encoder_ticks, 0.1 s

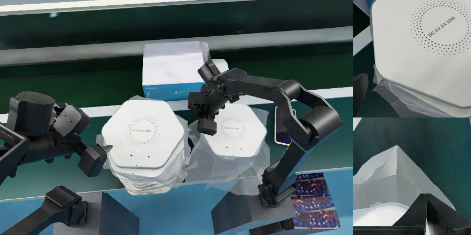R joints 26 99 60 -39 -15 -50, 283 -118 44, 6 32 -94, 98 -21 -1, 0. L joints -33 40 60 -69 9 10, 137 182 248, 45 -49 -75, -73 -68 1, 86. Camera -124 2 764, 50 -4 -86, -9 -100 0
2344,3174,2730,1601,1876,1476,0,1671,2505,2726,1263,2154,2163,86

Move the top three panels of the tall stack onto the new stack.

2350,3174,2762,1567,1878,1484,0,1671,2505,2726,1263,2154,2163,86
